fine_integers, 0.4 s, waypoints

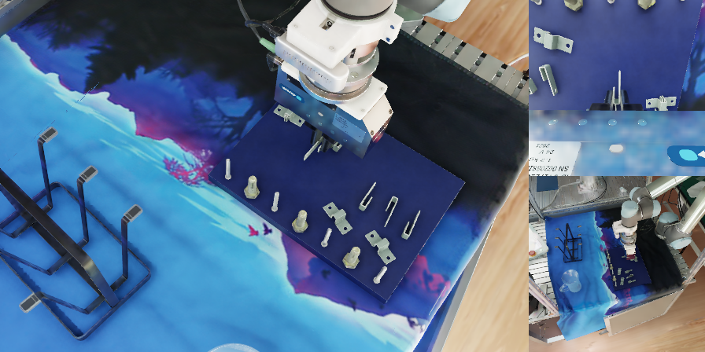R 300 179 50, 0 0 -100, 8 -100 0, 9. Camera 704 390 725, -39 -30 -87, -68 73 5
30005,17868,5019,31355,1207,-65,945

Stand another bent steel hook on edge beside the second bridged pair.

25990,23529,5240,31341,1464,-53,380
